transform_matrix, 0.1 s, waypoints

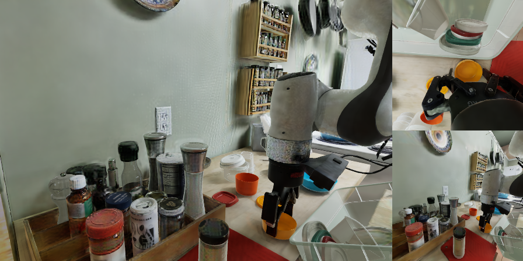R 274 329 15, 0 1 -100, -8 100 0, 87. Camera 79 774 332, 73 -66 -20, -67 -74 1
matrix: -0.997 -0.079 0.002 0.274 -0.079 0.997 0.005 0.329 -0.002 0.005 -1.000 0.015; gripper: 0.087

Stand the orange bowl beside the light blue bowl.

matrix: -0.996 -0.094 0.001 0.274 -0.094 0.996 0.007 0.327 -0.002 0.006 -1.000 0.015; gripper: 0.036
